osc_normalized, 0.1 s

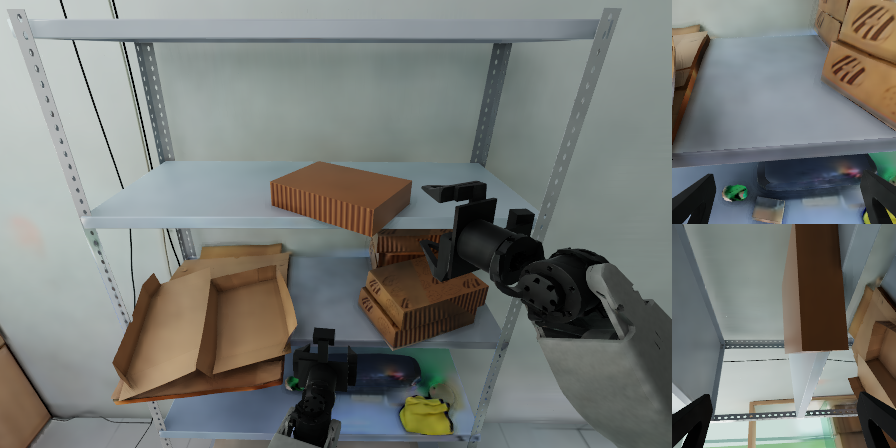R 604 -81 435, 90 42 -8, -8 -3 -100, 89. L 690 78 49, 96 -10 -25, -11 -99 0, 89. Base. Head 0 28. Camera 147 61 664, 88 0 -47, 0 -100 0

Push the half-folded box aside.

[0.000, 0.000, 0.000, 0.000, 0.000, 0.000, -0.97, 0.000, 0.000, 0.000, 0.000, 0.000, 0.000, -0.98, 0.031, -0.006, -0.002, 0.000, 0.000]
